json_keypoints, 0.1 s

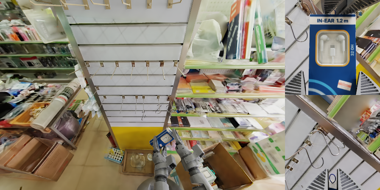R 573 -38 1216, 97 19 -12, 2 -63 -78, 16. L 525 64 1141, 94 -10 -33, -31 -67 -68, 104. Camera 196 177 1901, 75 3 -66, 2 -100 -1
{"right": {"points": [455.7, -60.4, 1230.9, 572.1, -26.5, 1230.1, 573.0, -48.9, 1202.4]}, "left": {"points": [412.1, 76.4, 1179.9, 505.6, 22.6, 1098.5, 544.0, 105.5, 1182.7]}}

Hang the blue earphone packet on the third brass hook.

{"right": {"points": [455.8, -60.6, 1231.0, 572.4, -28.1, 1228.6, 573.1, -47.8, 1204.1]}, "left": {"points": [412.2, 75.5, 1179.2, 506.5, 22.7, 1099.8, 543.4, 103.1, 1180.3]}}
